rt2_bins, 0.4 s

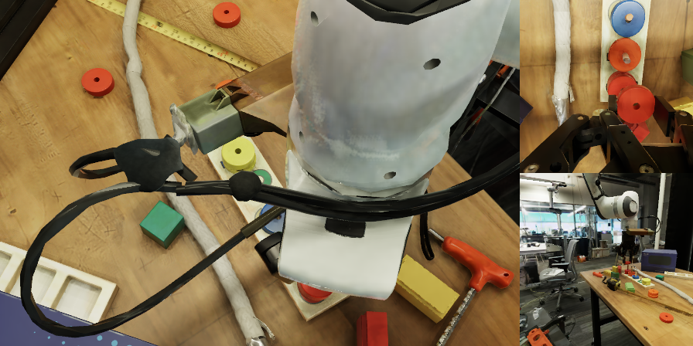R 605 146 86, -1 1 -100, -95 31 1, 35. Camera 777 203 560, -36 -29 -88, -66 75 2

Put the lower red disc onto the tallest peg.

0 128 128 128 128 128 128 200
